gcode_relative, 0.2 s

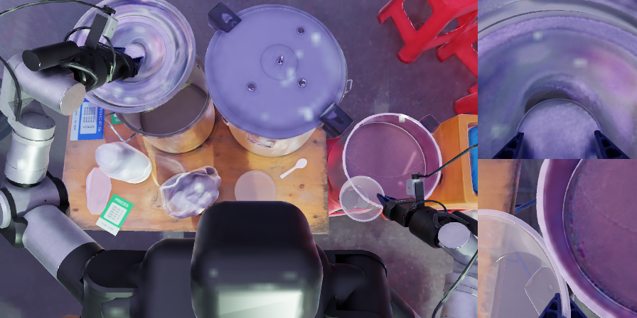R 200 -446 112, 54 33 -78, 12 -94 -32, 3. L 534 259 383, 63 -32 -71, -44 -90 1, 51. Camera 126 -6 1151, 18 0 -98, 0 -100 0

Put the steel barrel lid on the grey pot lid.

T1 G91 G1 X0.0 Y0.0 Z0.0 A0.0 B0.0 C0.0 S0.0
T2 G91 G1 X7.0 Y-15.5 Z38.8 A-2.1 B1.2 C-3.6 S9.1
